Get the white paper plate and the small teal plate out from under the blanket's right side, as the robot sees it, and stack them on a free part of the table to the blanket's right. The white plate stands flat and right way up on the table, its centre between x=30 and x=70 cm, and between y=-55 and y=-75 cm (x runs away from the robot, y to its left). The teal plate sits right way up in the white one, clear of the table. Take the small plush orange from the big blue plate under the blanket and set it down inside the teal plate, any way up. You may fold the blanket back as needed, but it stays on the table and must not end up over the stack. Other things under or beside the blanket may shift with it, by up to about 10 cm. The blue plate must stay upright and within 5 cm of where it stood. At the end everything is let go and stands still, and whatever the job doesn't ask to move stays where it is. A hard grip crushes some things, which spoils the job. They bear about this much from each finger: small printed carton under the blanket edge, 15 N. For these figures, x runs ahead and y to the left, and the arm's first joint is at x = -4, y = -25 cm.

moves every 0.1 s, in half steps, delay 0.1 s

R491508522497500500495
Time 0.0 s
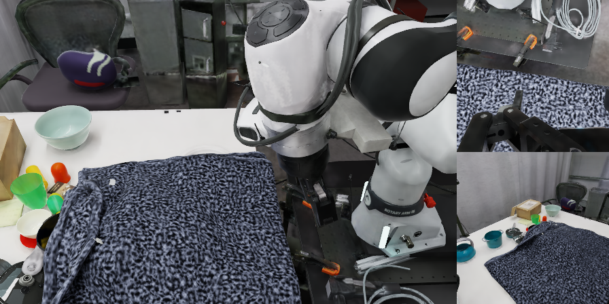C542 R537623354528595510523503403088e623533400

R482514543494500500495
R470524568492502500487
R462530588490502502491
R461532595490500502494
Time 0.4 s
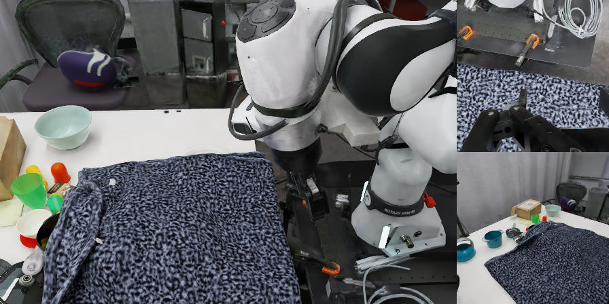C542 R535625359529595507522501402076e622533400

R473524570493498505500
R471524569493498505490
R470524573493498505490
R465528585492498503494
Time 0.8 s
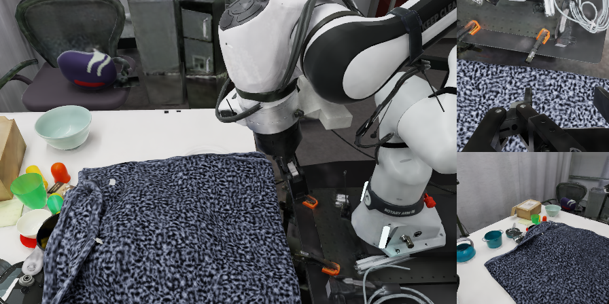C542 R530629370529596502521496402063e621533401

R472524572494500503500
R470526573493500502490
R467528576493498502490
R462532585492498503494
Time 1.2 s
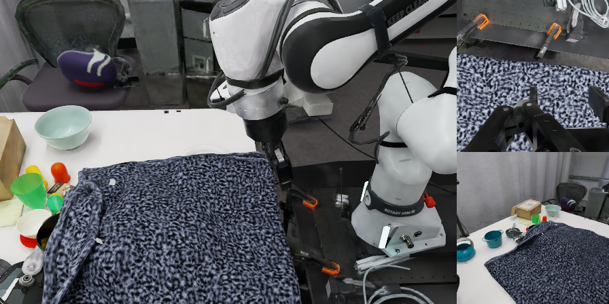C542 R526632380529596498520492402056e620532401

R469526572494498503500
R469528572493500502491
R467528576493498502490
R462530588493498502492
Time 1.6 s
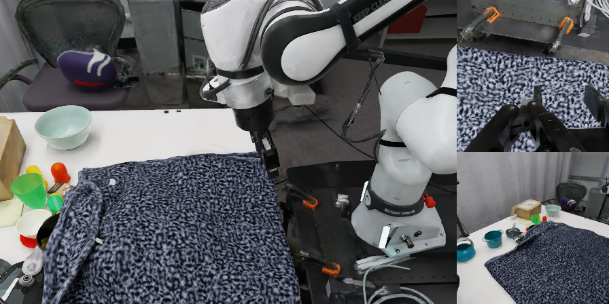C542 R522637391528596493519487403044e615531401

R469524572494498503500
R465524574494500500490
R460522578493498502490
R454524588493498502494
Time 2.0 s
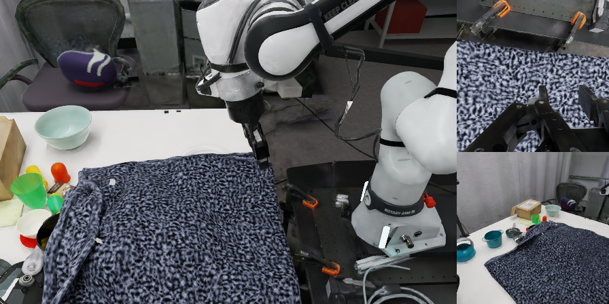C542 R518641401528595488519483403033e610530402

R460518575
R460520578494498500490
R458522581494498500490
R454526591494498500494
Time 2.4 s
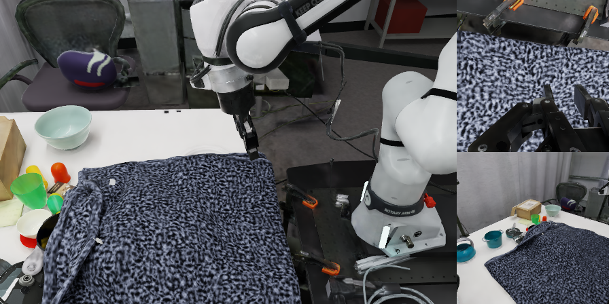C542 R514644411527595484518478404023e603529403

R462520576
R460524578494500500490
R458526578493500499490
R452530587492500500492
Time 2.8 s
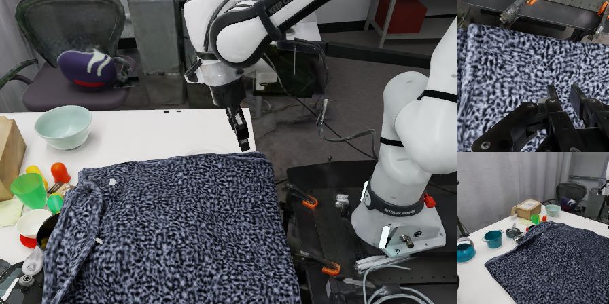C542 R510648422528594481518476405013e593529405

R459526571492500500500
R459530571492500500490
R456536571490500502490
R452540581490500502494
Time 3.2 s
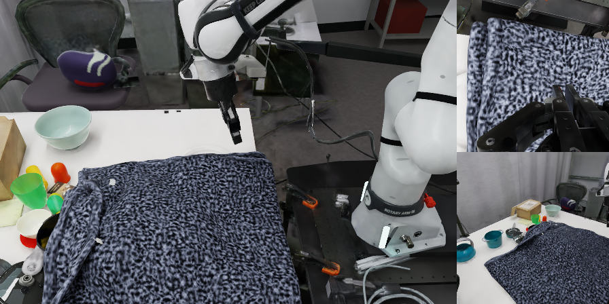C542 R506652431528593478517472405007e585530406

R459532568493500502500
R459538571493500502500
R456542571493500502500
R455548578493500502490
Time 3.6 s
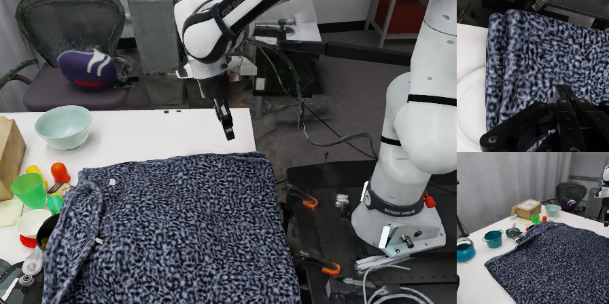C542 R502658441528592473517468407004e572533409

R463540566493500502496
R462546568493500502496
R460550569493500502500
R458556575493500502500
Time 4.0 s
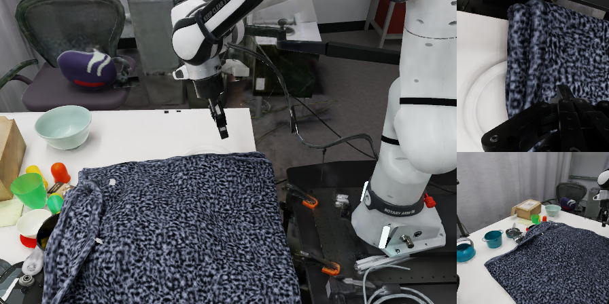C542 R498664450527592470516465408000e562538412

R464546562
R465548561
R467546556494500500500
R468542552
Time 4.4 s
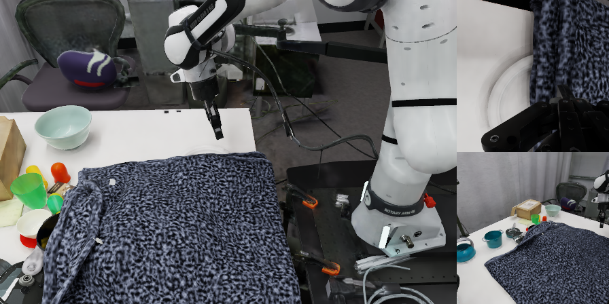C542 R494672458527591469516464408000e553544416

R471538546493500502500
R475532539493498502500
R478518526
R481512521
